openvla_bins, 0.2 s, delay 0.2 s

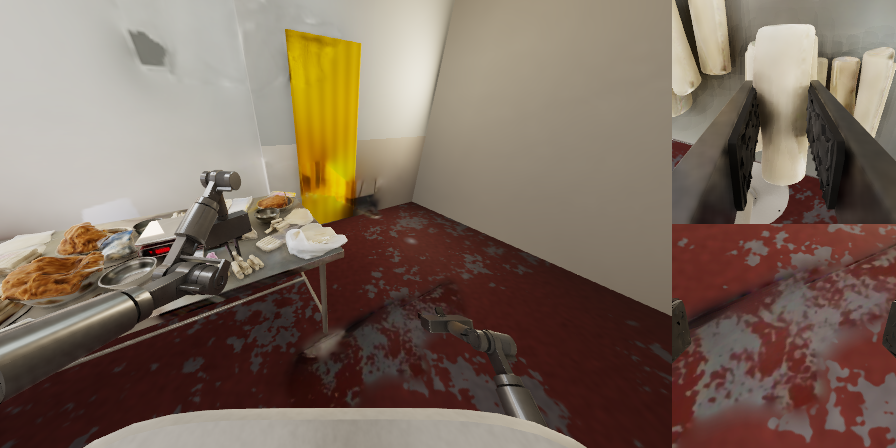R 444 431 884, 2 23 97, 100 -2 -2, 94. L -410 130 766, 0 87 49, 67 -37 64, 20. Base. Camera 573, 0 -87 -50

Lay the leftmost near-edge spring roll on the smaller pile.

128 128 128 128 128 128 254 132 142 135 127 124 126 47 128 128 128
